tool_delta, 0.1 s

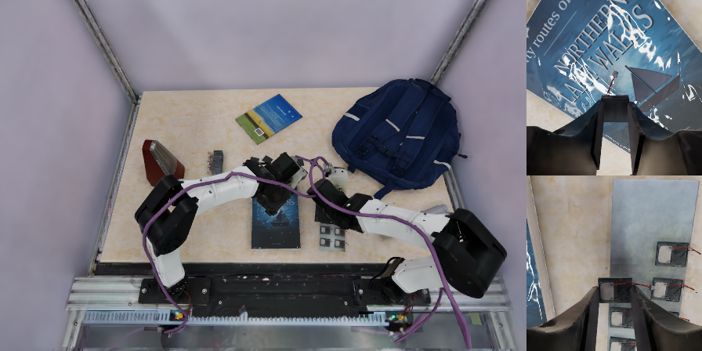R 161 927 383, -2 82 57, 100 7 -6, 28. L -1 916 396, 22 95 21, 70 0 -71, 22. Camera 970, -3 87 49, 100 3 0

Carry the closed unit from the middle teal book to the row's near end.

R500500500500500500489 L501500497500501499489
